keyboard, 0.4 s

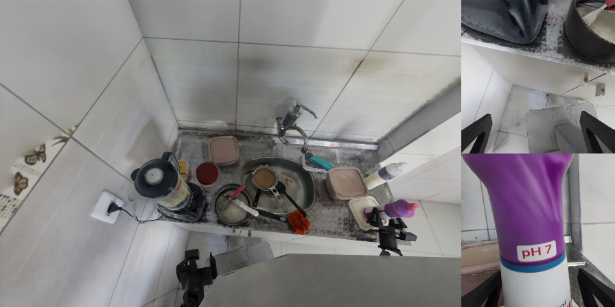R 682 805 159, 11 -25 96, 99 8 -9, 78. L -125 778 -19, -8 76 64, 99 -1 13, 89. Base. Head -15 60. Camera 1035, 0 87 49, 100 0 0

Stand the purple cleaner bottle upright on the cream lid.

R> a1 f2 z12
